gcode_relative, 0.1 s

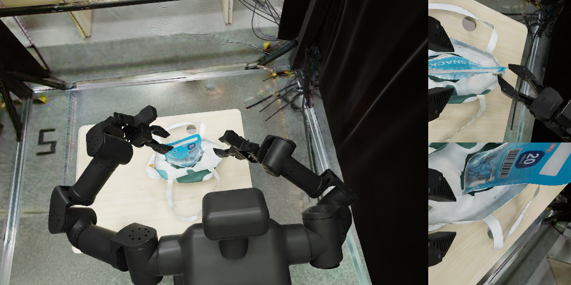R 442 -10 116, 42 54 -73, 83 -56 6, 44. L 416 189 277, 6 -53 -85, -97 -21 6, 52. Camera -19 38 1340, 36 -2 -93, -10 -99 -2

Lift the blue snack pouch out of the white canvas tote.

T1 G91 G1 X0.4 Y0.4 Z-1.9 A0.0 B0.0 C0.0 S40.0
T2 G91 G1 X-0.8 Y-2.2 Z-1.6 A-0.1 B0.1 C-0.1 S50.0
